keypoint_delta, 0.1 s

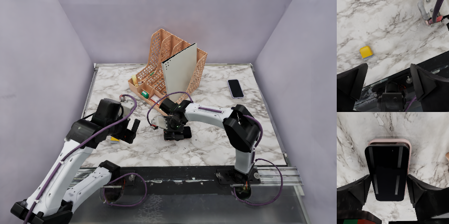R 41 818 336, -27 96 -6, -10 3 99, 72. L -186 657 277, 24 83 50, 91 0 -42, 85. Camera 851, 0 87 49, 100 0 0

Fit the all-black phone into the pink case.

R500500500495501541504499459 L500500500504500498496500502
